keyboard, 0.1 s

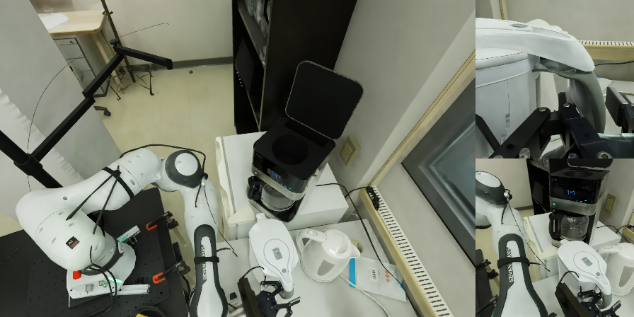R 179 890 136, 92 8 37, 37 1 -93, 38. Camera 943, 0 80 61, 100 0 0

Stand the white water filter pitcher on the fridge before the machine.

> x1
